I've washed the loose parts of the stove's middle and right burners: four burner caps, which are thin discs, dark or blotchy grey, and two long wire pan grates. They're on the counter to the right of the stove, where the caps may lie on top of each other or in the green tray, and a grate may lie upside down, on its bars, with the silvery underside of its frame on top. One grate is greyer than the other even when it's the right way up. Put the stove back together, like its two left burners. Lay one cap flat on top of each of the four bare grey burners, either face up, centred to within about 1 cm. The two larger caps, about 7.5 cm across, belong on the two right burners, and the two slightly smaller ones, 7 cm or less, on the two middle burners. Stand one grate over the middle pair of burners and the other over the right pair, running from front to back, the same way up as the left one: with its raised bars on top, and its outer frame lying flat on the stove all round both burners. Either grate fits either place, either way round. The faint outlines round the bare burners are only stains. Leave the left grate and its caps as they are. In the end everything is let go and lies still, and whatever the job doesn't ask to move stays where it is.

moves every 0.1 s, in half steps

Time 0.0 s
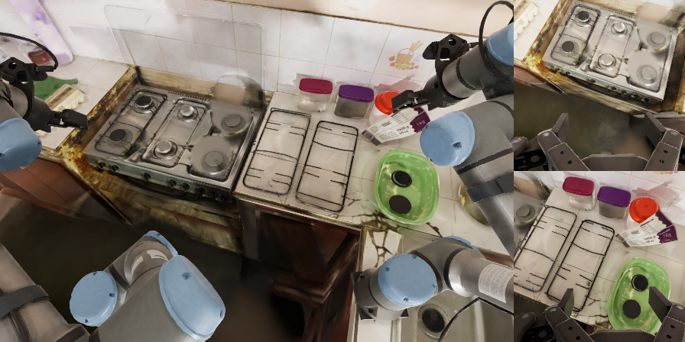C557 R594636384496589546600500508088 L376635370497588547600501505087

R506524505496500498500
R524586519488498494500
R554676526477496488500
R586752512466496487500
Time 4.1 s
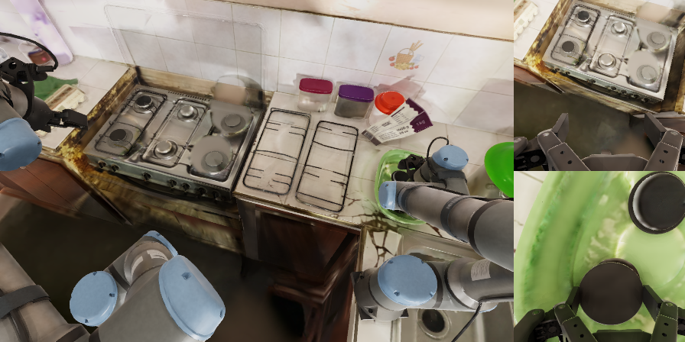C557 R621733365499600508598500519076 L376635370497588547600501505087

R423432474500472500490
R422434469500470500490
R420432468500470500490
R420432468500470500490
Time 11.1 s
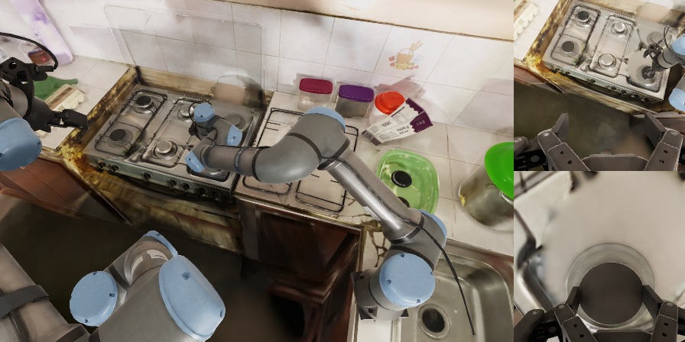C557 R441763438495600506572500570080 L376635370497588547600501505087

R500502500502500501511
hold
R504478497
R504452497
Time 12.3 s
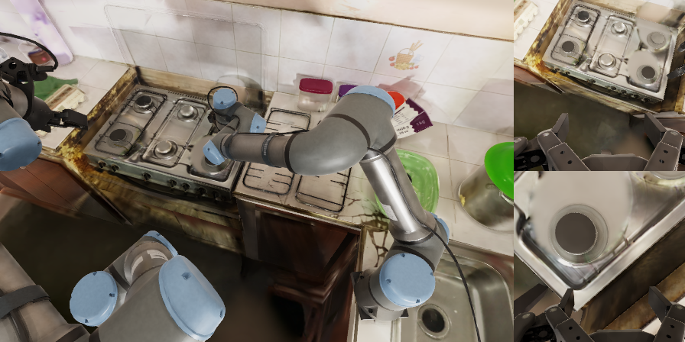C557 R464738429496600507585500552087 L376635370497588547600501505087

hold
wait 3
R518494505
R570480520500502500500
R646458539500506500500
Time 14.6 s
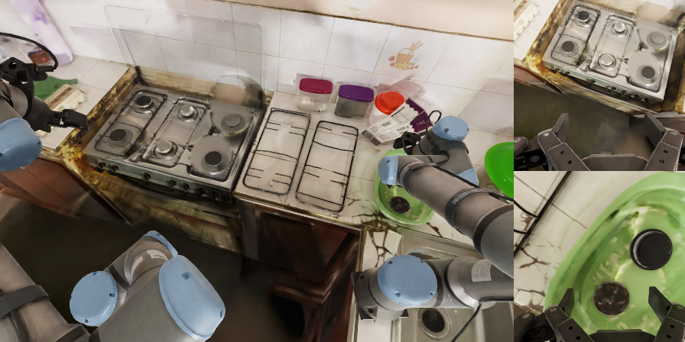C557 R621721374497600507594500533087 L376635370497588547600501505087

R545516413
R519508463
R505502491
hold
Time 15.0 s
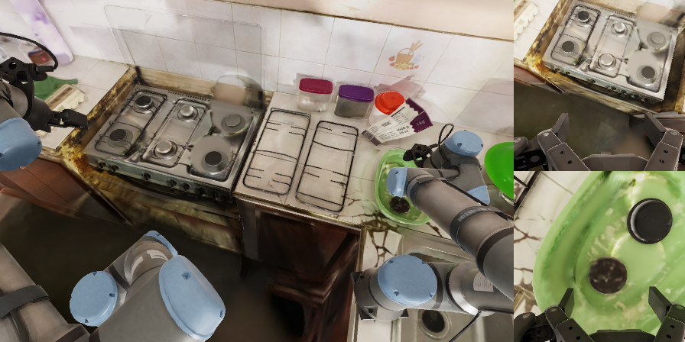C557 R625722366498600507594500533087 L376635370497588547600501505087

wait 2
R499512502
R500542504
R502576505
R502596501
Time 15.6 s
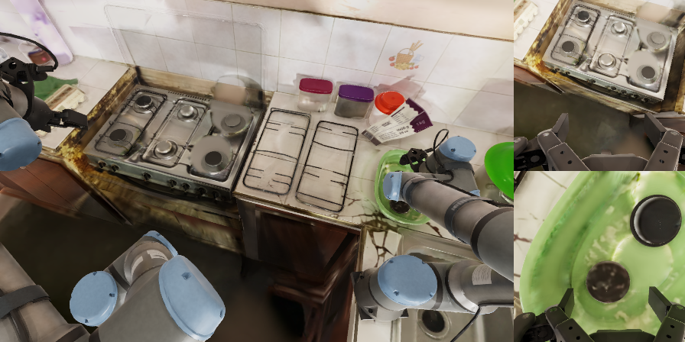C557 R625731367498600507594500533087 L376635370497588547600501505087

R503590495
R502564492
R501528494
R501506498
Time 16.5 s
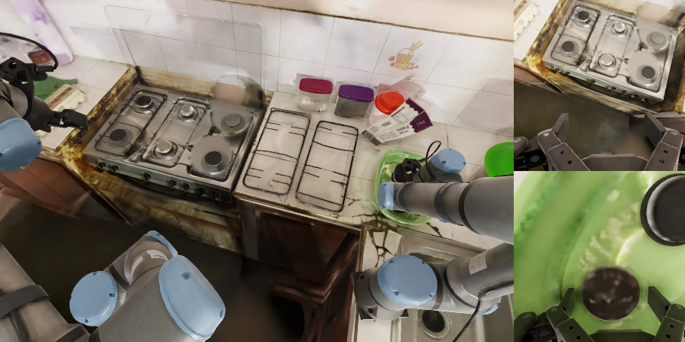C557 R625741366497600508595500533077 L376635370497588547600501505087

R500500500500502500472
R500500500498500499490
R500500500500500500490
R500500500500500500490
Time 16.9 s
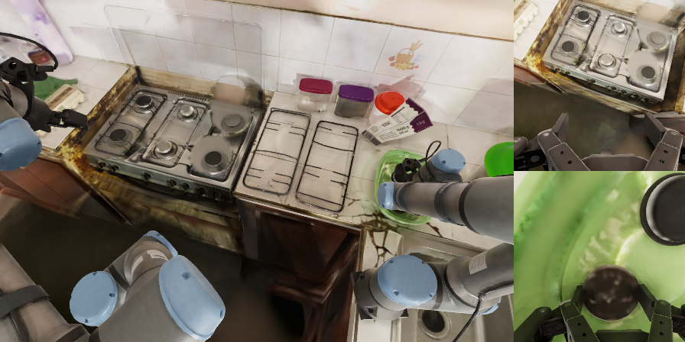C557 R625741366498600507595500532068 L376635370497588547600501505087

hold
hold
hold
hold
R496478503
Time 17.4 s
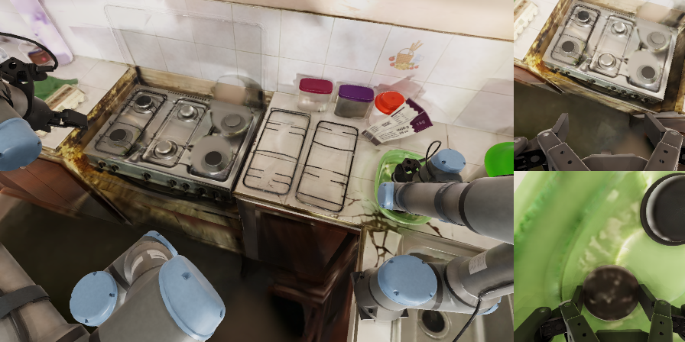C557 R625741366498600507595500532068 L376635370497588547600501505087

R490456506500504500490
R465432525502514501490
R441430540502522501490
R424426551502526501490
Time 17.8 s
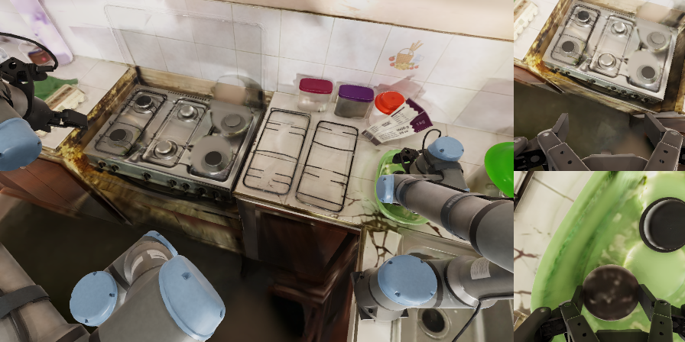C557 R618730371498600507597500523068 L376635370497588547600501505087

R423428553501528498490
R451452534501518498490
R479480514502508501490
R502498501
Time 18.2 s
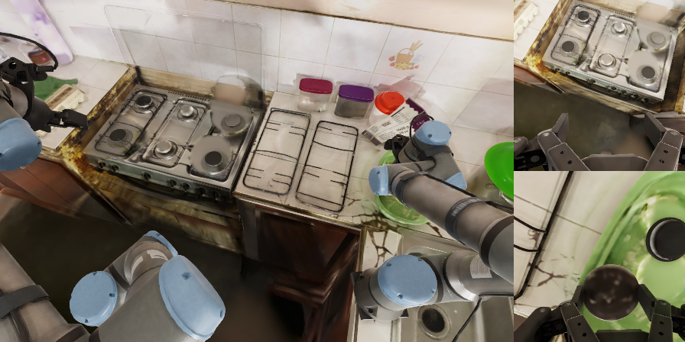C557 R610722376499600508599500514068 L376635370497588547600501505087

hold
hold
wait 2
R489498512
R462496539500504500490
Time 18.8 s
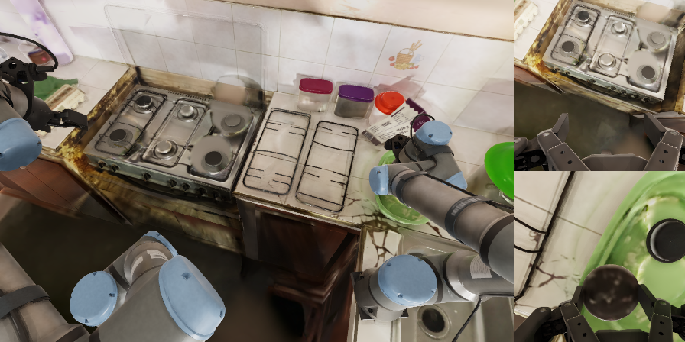C557 R609722377499600508599500513068 L376635370497588547600501505087

R421494574498510499490
R383494602498516499490
R351496610498518499490
R333502603499518502490
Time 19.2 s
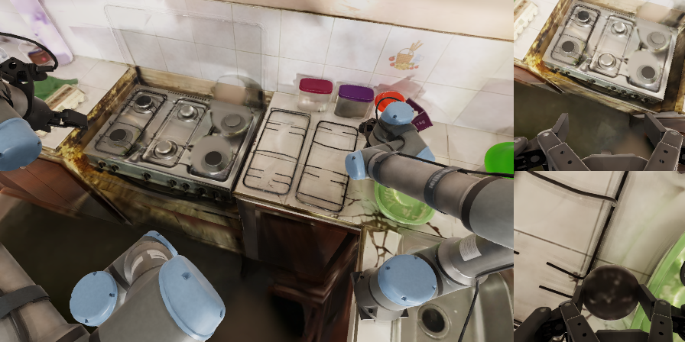C557 R587721395500600507600500504068 L376635370497588547600501505087

R332506587499516502490
R355510563500512500490
R402508538500508500490
R454504515
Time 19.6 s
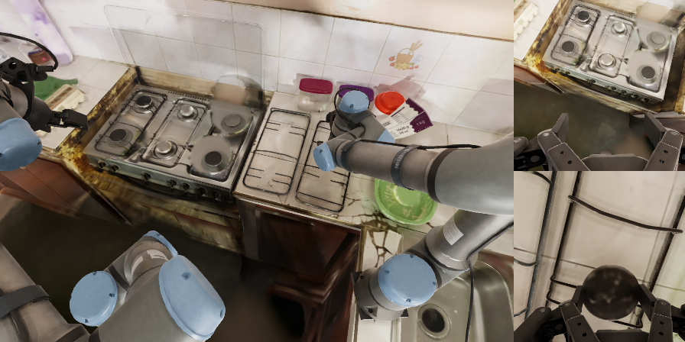C557 R564722406500600507600501497068 L376635370497588547600501505087

R489500503
hold
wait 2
R488500510500502500490
R456498538500506500490
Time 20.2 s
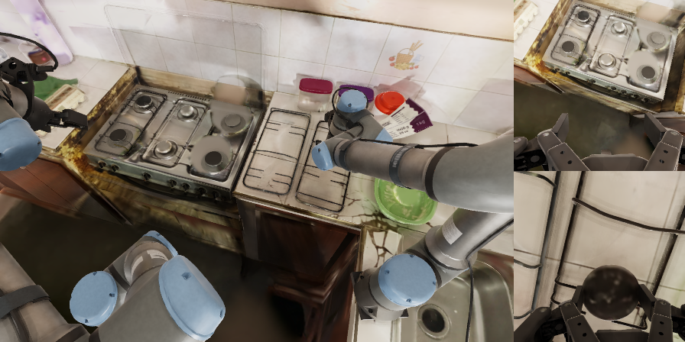C557 R561722407499600507600501496068 L376635370497588547600501505087

R413496574498510499490
R372500601499514497490
R346506608501516498490
R335516602501516498490
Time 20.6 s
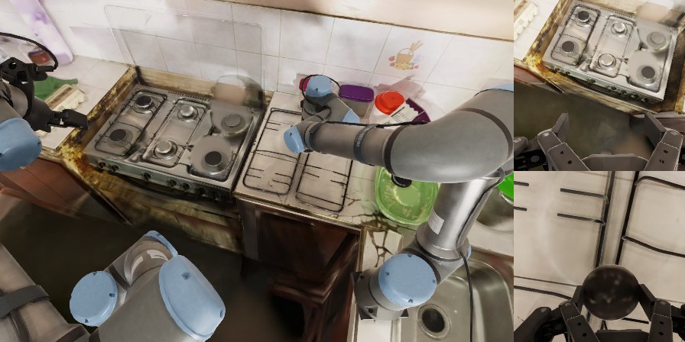C557 R538722425501600507599500487068 L376635370497588547600501505087

R341520587500516500490
R367524567500514500490
R412518540500508500490
R461510518
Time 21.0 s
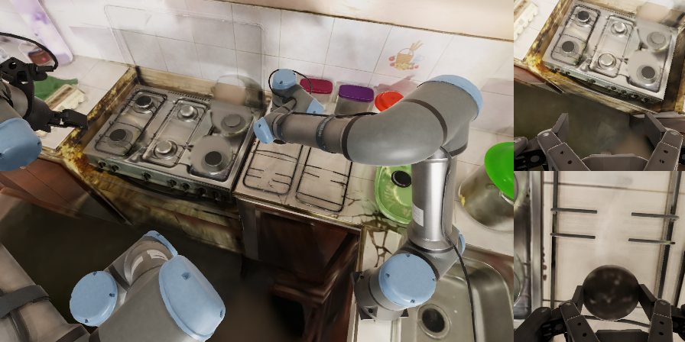C557 R516725436501600507598500480068 L376635370497588547600501505087

R492504503
hold
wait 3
R500532500
R499588502
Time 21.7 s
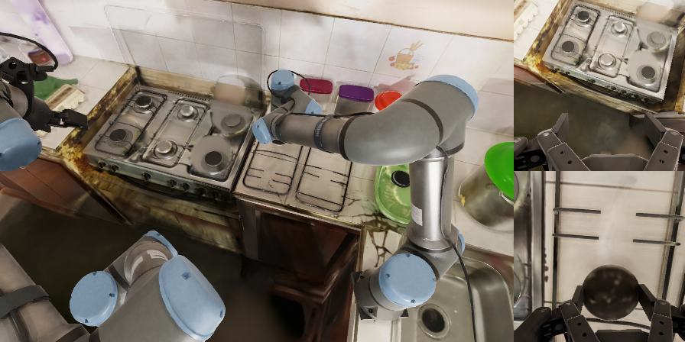C557 R516729436501600507598500480068 L376635370497588547600501505087

R500610500
R501574498
R501522498
hold
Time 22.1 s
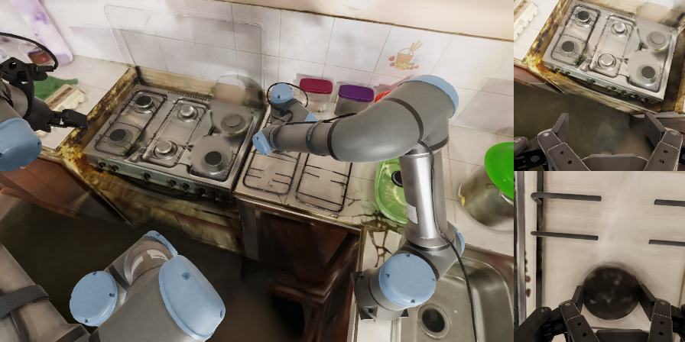C557 R516740436501600507598500480068 L376635370497588547600501505087

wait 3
R501504498
hold
hold
R499502502
R499504502
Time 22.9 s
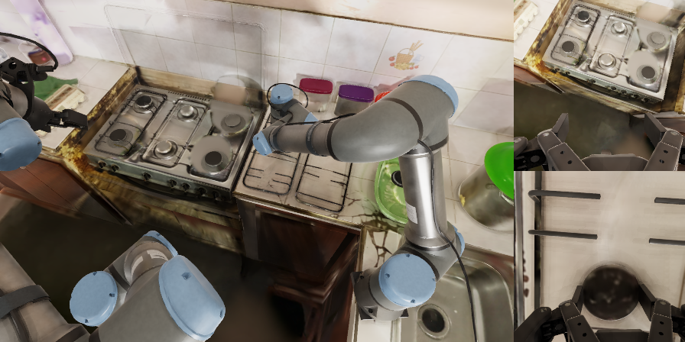C557 R516741436502600507598500480068 L376635370497588547600501505087

R499504502
hold
R499502502
hold
R500502500
R500502500
hold
R500504500
R500504500
R500504500
R500500500
hold
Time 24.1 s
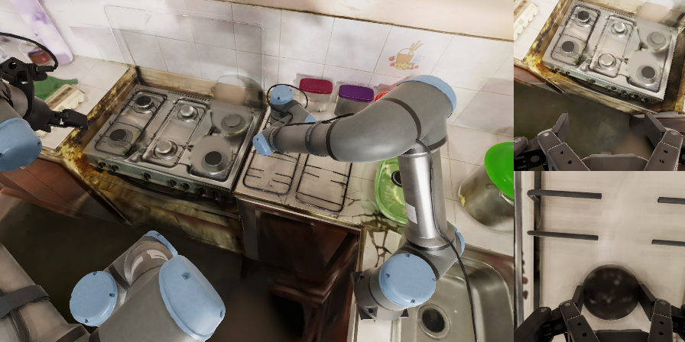C557 R515742436501600507598500480067 L376635370497588547600501505087

R500498500
hold
hold
R500498500500500500520
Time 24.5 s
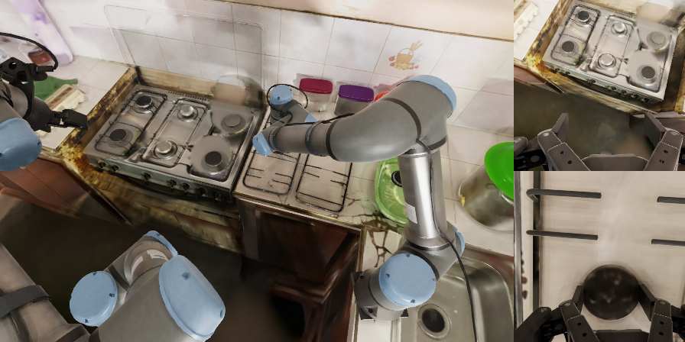C557 R516742436502600507598500480067 L376635370497588547600501505087

R499498502500500500520
R499498502500500500520
R499498502502500501508
hold
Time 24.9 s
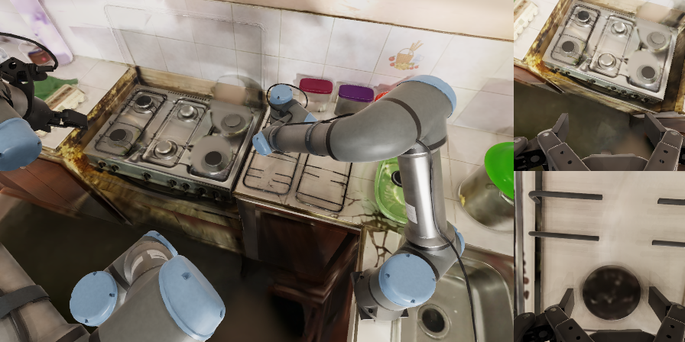C557 R515742437501600507598500480087 L376635370497588547600501505087

hold
hold
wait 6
R501478498
R501456498
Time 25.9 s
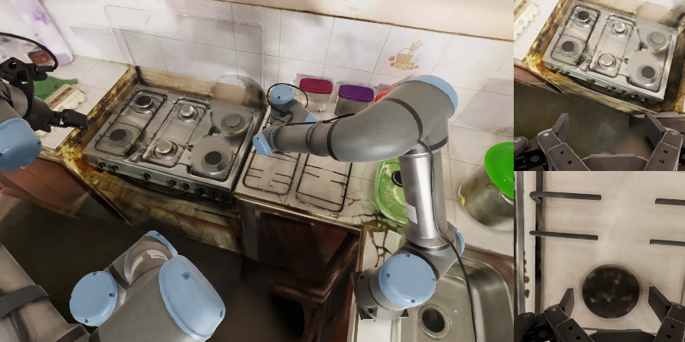C557 R516739436501600508598500480087 L376635370497588547600501505087

R504436497
R507436499
R537432490500506500500
R564428481500512500500
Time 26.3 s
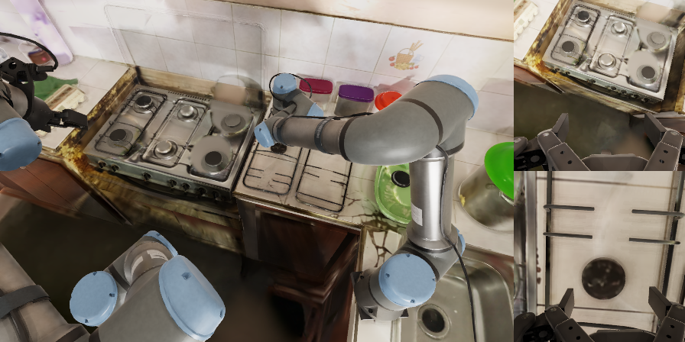C557 R519727435501600508598500478087 L376635370497588547600501505087

R587426470500518500500
R588426469500518500500
R557454480500510500500
R524480492
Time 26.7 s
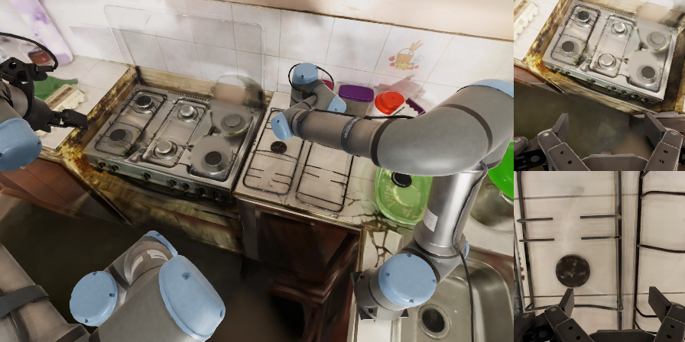C557 R532716431502600508595501469087 L376635370497588547600501505087

R503504499
R503504499
R503504499
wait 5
R517500502
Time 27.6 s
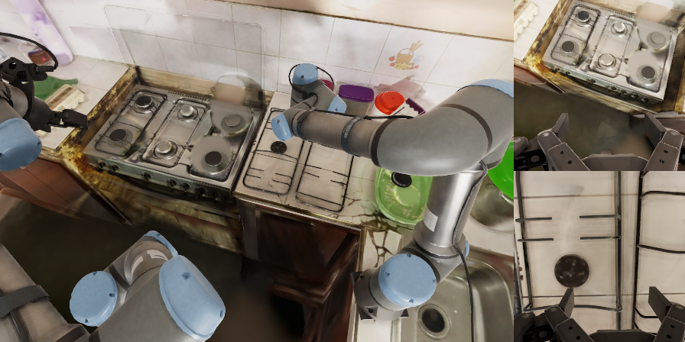C557 R533716430502600508595500470087 L376635370497588547600501505087

R571500502500502500500
R643500501500504500500
R714500490500506500500
R756502469500508500500
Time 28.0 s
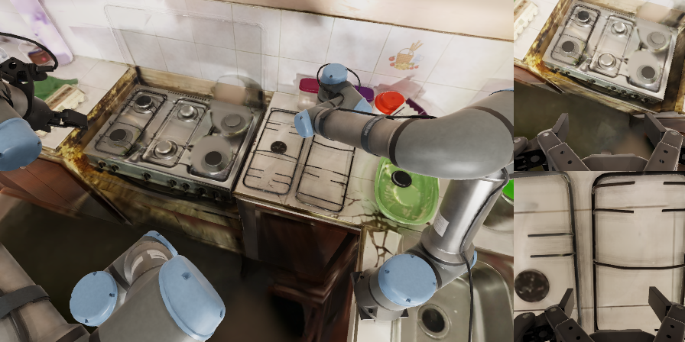C557 R561717430503600507594500467087 L376635370497588547600501505087

R779504438500508500500
R781506408500508500500
R761508384500508500500
R728510372502508501500
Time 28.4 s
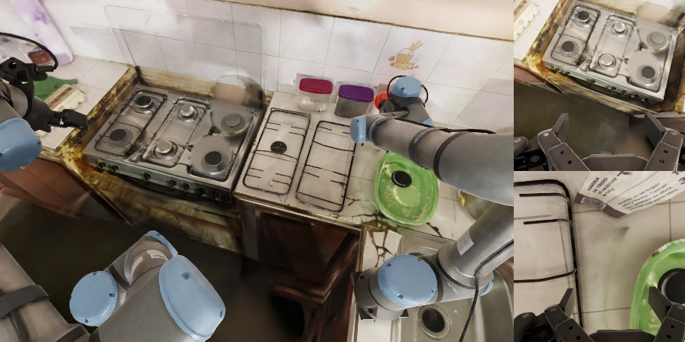C557 R611719412503600506593500462087 L376635370497588547600501505087

R682510373502508501500
R632510392
R579504430
R532500469
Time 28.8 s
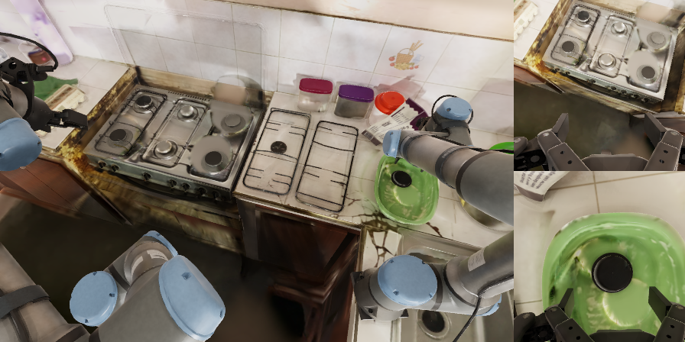C557 R633721395503600507592500460087 L376635370497588547600501505087

R508498493
hold
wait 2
R501522503
R505574507
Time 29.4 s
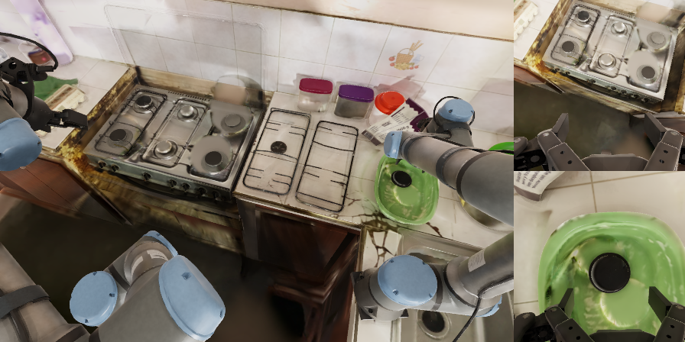C557 R634723395503600507592500460087 L376635370497588547600501505087

R509622505
R507614499
R505562496
R501516498
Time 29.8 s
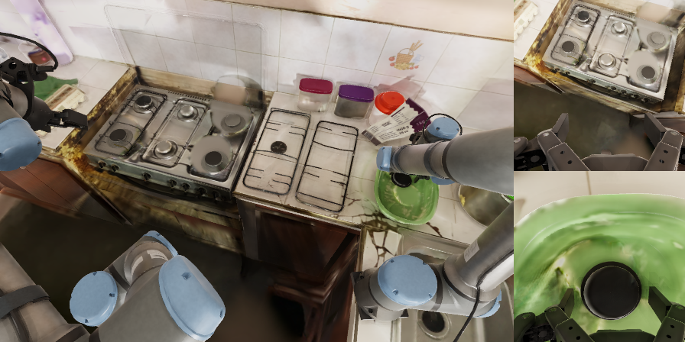C557 R635740395503600507592500460087 L376635370497588547600501505087

hold
hold
hold
R500500500501500498466
R500500500501500498466
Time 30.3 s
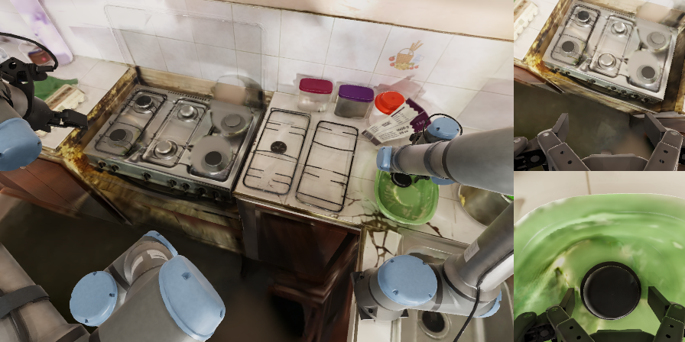C557 R635740395503600507592500460077 L376635370497588547600501505087

R500500500500500500468
R500498500500502500486
R500498500500500500489
R501498503501500498489
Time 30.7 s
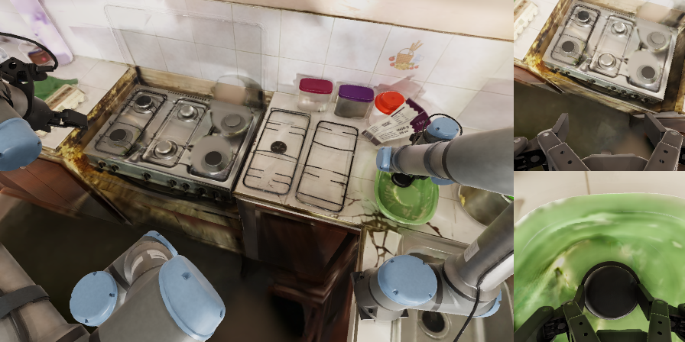C557 R635739395503600507591500459064 L376635370497588547600501505087

R500500500500500500489
hold
hold
hold
